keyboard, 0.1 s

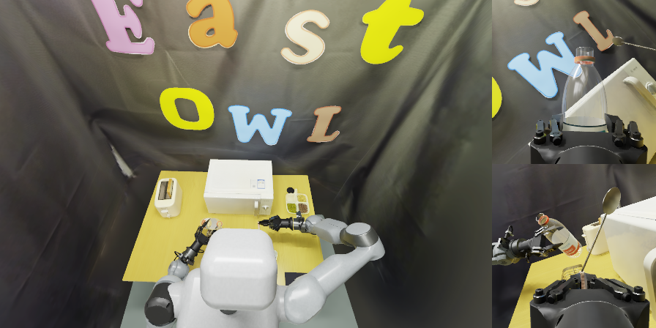R 84 1154 483, -97 22 10, 16 26 95, 9. L -182 1142 476, 56 -14 82, 68 64 -35, 62. Camera 1382, 0 78 62, 100 0 0

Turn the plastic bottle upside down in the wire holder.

R> a10 f1 i1 q1 j1 x9 L> i6 q2 j10 x10
